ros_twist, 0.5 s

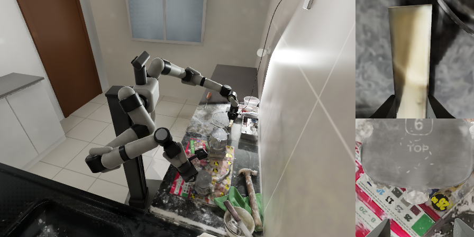R 315 -342 119, 34 23 -91, 55 -84 -1, 43. L 587 242 31, 0 -2 -100, -96 27 0, 21. Base. Camera 308 -890 803, -8 82 -56, 100 10 0

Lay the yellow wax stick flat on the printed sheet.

right_twist: {linear: {x: 0.000, y: 0.000, z: 0.000}, angular: {x: 0.00, y: 0.00, z: 0.00}}
right_gripper: {position: 0.044}
left_twist: {linear: {x: -0.239, y: -0.014, z: 0.038}, angular: {x: 0.03, y: 0.01, z: 0.01}}
left_gripper: {position: 0.017}
cmd_vel: {linear: {x: 0.000, y: 0.000}, angular: {z: 0.000}}
